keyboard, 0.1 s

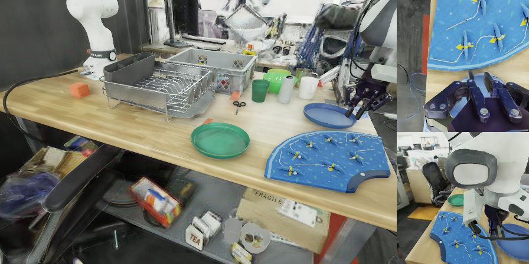R 508 334 639, -12 99 4, -96 -13 24, 25. Camera 414, 1 54 84, 100 -2 0

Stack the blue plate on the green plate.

> d15 w11 e2 j1 x1
